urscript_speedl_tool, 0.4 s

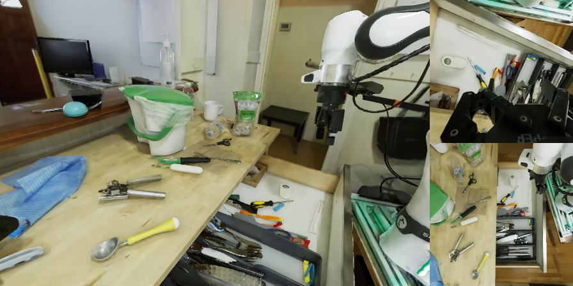R 346 265 567, 1 97 -23, -16 -22 -96, 82. Camera 410, 2 45 89, 100 -5 0

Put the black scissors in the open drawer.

speedl(in_tool([-0.211, -0.156, 0.013, 0.19, -0.04, -0.14]), a=5)
rq_move(18)
